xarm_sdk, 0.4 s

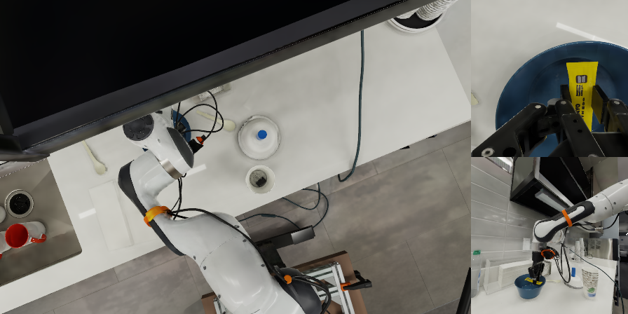R 691 206 71, 0 2 -100, -41 91 2, 27. Camera 547 25 1013, 4 -1 -100, -28 -96 0
arm.set_servo_cartesian([691.3, 205.9, 70.9, 179.1, 0.7, -155.6])
arm.set_gripper_position(257)

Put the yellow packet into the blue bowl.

arm.set_servo_cartesian([705.7, 211.7, 48.1, 179.6, -0.2, -155.3])
arm.set_gripper_position(256)
